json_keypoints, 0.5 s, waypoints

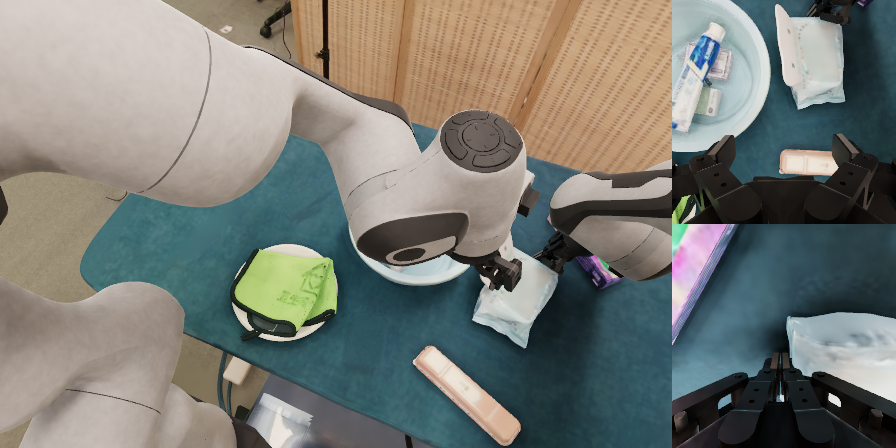R 581 -195 23, 2 29 -96, -99 12 1, 1. L 380 -50 220, 21 -14 -97, -28 -96 8, 85. Camera 6 -4 823, 50 23 -83, 41 -91 0
{"right": {"points": [578.3, -230.7, 137.5, 591.4, -196.7, 22.7, 570.4, -194.2, 23.0]}, "left": {"points": [354.4, -32.6, 335.9, 365.1, -99.8, 224.0, 394.5, 0.6, 215.7]}}

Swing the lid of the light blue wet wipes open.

{"right": {"points": [567.6, -237.7, 141.2, 579.7, -204.1, 26.2, 559.8, -201.9, 26.5]}, "left": {"points": [354.8, -32.3, 335.9, 365.1, -99.8, 224.2, 394.5, 0.6, 215.6]}}
